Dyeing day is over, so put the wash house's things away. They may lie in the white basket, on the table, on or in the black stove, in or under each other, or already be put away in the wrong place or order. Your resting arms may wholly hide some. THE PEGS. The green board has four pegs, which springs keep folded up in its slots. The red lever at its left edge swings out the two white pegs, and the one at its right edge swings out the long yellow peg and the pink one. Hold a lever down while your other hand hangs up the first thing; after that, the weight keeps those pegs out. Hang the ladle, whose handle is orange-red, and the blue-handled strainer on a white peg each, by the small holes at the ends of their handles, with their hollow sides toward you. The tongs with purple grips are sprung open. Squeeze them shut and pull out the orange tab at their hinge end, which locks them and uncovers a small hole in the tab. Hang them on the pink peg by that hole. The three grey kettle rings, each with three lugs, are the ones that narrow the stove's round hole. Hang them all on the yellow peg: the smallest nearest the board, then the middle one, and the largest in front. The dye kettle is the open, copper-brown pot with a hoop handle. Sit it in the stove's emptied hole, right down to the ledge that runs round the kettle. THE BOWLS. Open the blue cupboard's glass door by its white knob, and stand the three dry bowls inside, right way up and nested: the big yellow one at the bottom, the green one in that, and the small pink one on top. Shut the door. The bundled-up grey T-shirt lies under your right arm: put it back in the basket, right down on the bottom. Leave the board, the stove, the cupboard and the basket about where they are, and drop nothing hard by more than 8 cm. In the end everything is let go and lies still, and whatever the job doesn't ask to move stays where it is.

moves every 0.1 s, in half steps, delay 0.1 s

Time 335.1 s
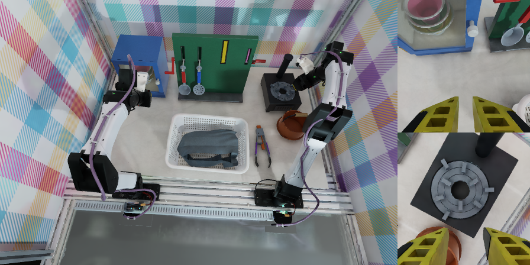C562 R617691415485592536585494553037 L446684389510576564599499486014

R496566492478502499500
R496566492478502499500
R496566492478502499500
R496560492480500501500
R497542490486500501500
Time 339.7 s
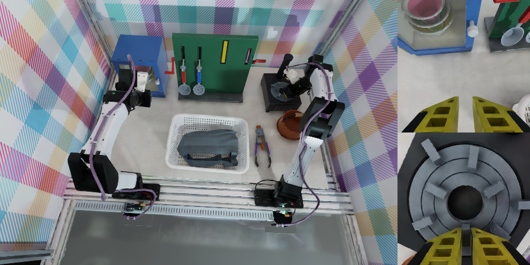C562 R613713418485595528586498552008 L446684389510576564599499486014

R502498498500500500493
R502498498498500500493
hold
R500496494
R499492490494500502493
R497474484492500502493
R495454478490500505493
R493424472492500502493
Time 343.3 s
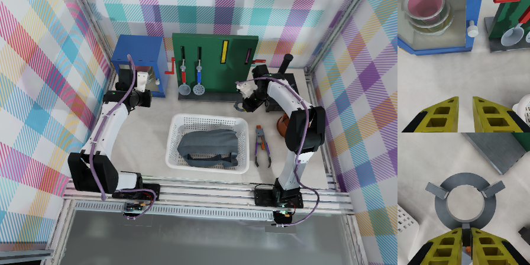C562 R559713396482597518572500569008 L446684389510576564599499486014

R473572565520500509493
R477554561520500509493
R479542557520502509493
R481528555520502509493
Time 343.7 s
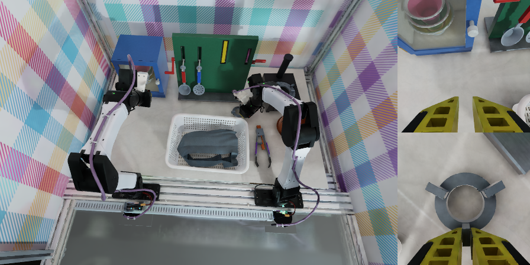C562 R558726397483597516572501570008 L446684389510576564599499486014

R481522551518502509493
R482514549516500507493
R482512547516500507493
R482508545516500507493
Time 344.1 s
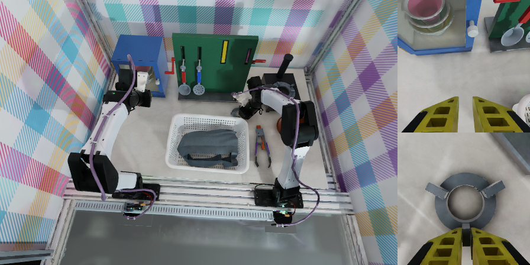C562 R558730397483597517572501569008 L446684389510576564599499486014

R482504545516500507493
R482504545514500507493
R484504545514500507493
R484504545514500507493
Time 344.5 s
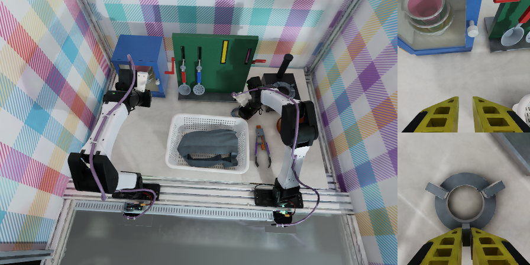C562 R558730397483597517572501570008 L446684389510576564599499486014

R484502545514500507493
R484502541514500507493
R486500535510500505493
R489498525508502506493
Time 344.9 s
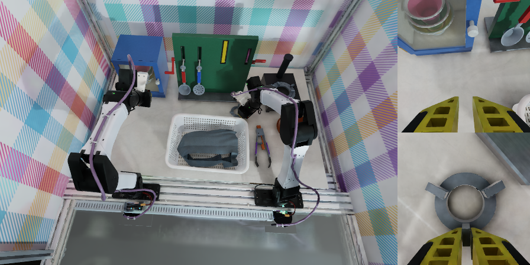C562 R557731401481596521572499570008 L446684389510576564599499486014

R493496514504502504493
R496496506
R498496502
R498496502
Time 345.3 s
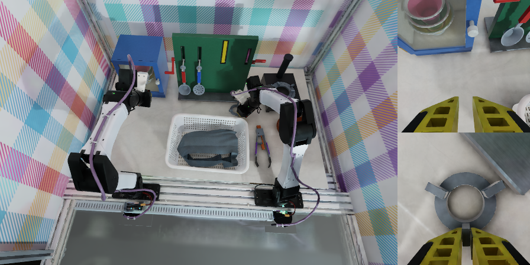C562 R556731402480595523572499569008 L446684389510576564599499486014

R498496502
R498494502
R498494502
R498496502
R498496502
R498496502
R498496502
R498496502
R498496502
R498496502
R498496502
R498496502
R500496500502498500521 L506494500496500500520
R500498500500498500521 L514490499492500500520
R500498500500498500516 L539462510490506503510
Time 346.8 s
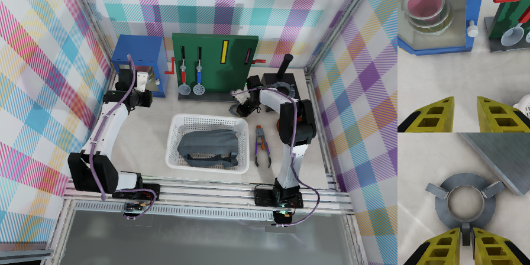C562 R556731403480595523572499569019 L446684389510577563599499486028

L561440521488510503500
R504500494 L585422526488516503500
R504500492 L591420521486516503500
R507490486496500498500 L601430511484518505500
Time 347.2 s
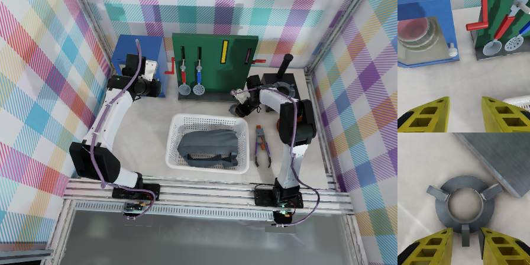C562 R556731403479595524572499569028 L458672394516577562597499477033

R511478479 L606440503484520507500
R517456473494498498500 L616456490482524509500
R522434467 L621466484483526511500
R532404468500500502500 L627488476483530513500
